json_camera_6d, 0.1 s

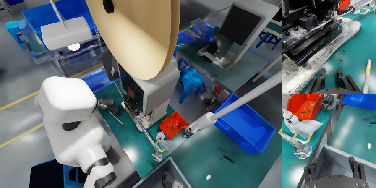R 178 476 760, 41 -27 87, 86 41 -28, 72. L -155 153 1129, 90 38 20, -23 82 -53, 26. Camera 1049, 0 -54 -84
{"right": {"position": [0.178, 0.476, 0.760], "rotation": [0.285, -0.869, -0.404, 0.865, 0.415, -0.283], "gripper": 0.072}, "left": {"position": [-0.155, 0.153, 1.129], "rotation": [0.362, -0.428, -0.828, -0.234, 0.818, -0.525], "gripper": 0.026}}

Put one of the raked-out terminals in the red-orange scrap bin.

{"right": {"position": [0.178, 0.476, 0.760], "rotation": [0.285, -0.869, -0.404, 0.865, 0.415, -0.283], "gripper": 0.072}, "left": {"position": [-0.155, 0.155, 1.133], "rotation": [0.363, -0.428, -0.828, -0.234, 0.818, -0.525], "gripper": 0.026}}
